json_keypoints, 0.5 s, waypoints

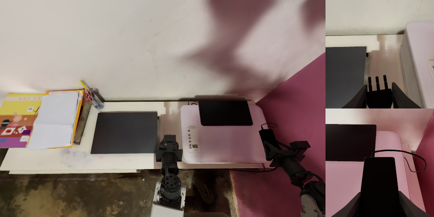R 603 -168 205, 86 1 -50, 1 -100 -1, 44. L 631 272 192, 85 -1 -53, -1 -100 0, 31. Camera 493 300 804, 43 -1 -90, -2 -100 0
{"right": {"points": [499.4, -169.0, 265.0, 602.9, -135.8, 204.8, 603.2, -200.0, 204.3]}, "left": {"points": [529.2, 273.2, 255.9, 630.4, 246.5, 191.9, 631.1, 297.3, 191.9]}}

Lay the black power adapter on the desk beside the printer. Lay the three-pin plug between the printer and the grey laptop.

{"right": {"points": [483.1, -286.0, 260.1, 585.7, -275.4, 198.0, 585.8, -295.4, 197.9]}, "left": {"points": [529.3, 273.7, 256.1, 630.7, 262.4, 192.1, 630.9, 282.4, 192.1]}}
